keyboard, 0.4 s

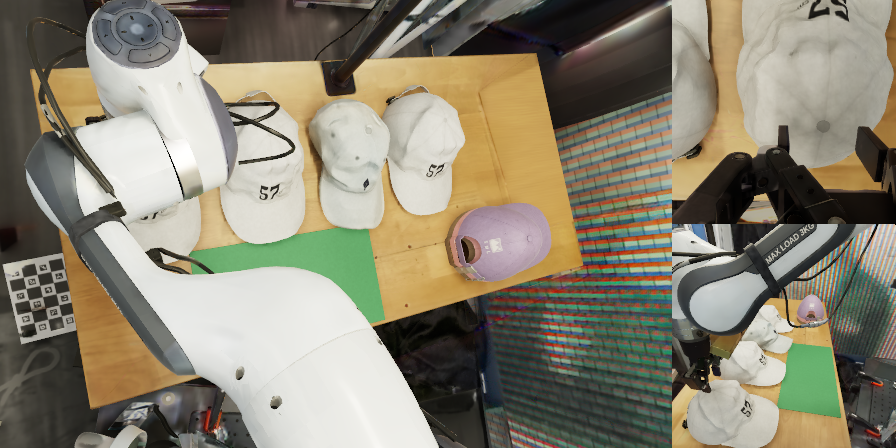R -19 727 215, 0 100 2, -98 1 -21, 50. Camera 886, 37 92 13, 93 -38 0

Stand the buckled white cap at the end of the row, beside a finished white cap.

> f1 w1
